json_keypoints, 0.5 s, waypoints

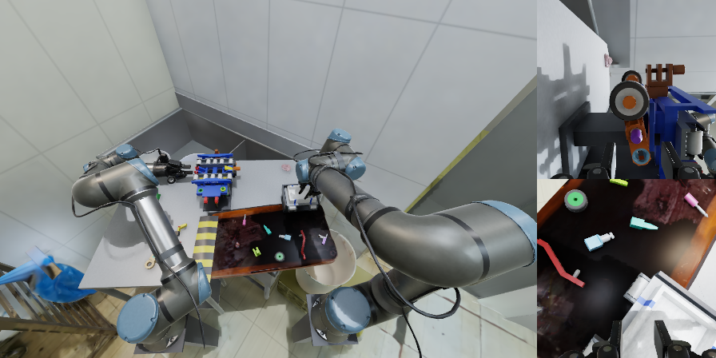R 451 -245 177, -16 33 -93, 76 64 10, 30. L 680 326 97, 1 -100 0, 0 0 100, 42. Camera -92 -51 951, 63 -4 -77, -4 -100 2
{"right": {"points": [470.1, -284.6, 289.0, 432.1, -260.6, 175.0, 469.8, -228.6, 180.0]}, "left": {"points": [678.7, 446.4, 97.5, 679.7, 326.3, 127.9, 679.7, 326.5, 66.3]}}

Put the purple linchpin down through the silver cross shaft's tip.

{"right": {"points": [389.5, -384.0, 215.0, 340.5, -385.6, 102.7, 364.5, -342.3, 102.5]}, "left": {"points": [678.8, 446.4, 97.7, 679.7, 326.2, 127.9, 679.8, 326.5, 66.3]}}
